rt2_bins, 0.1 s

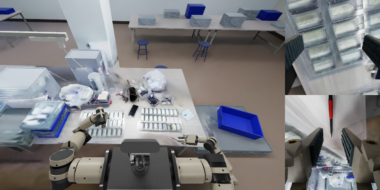R 309 -376 46, 30 60 -74, -89 45 0, 26. L 425 328 152, 16 7 -98, 97 -22 14, 75. Camera -104 0 1184, 65 -1 -76, 0 -100 2

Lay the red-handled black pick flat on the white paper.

0 130 131 124 128 128 128 174 128 128 128 128 128 128 0
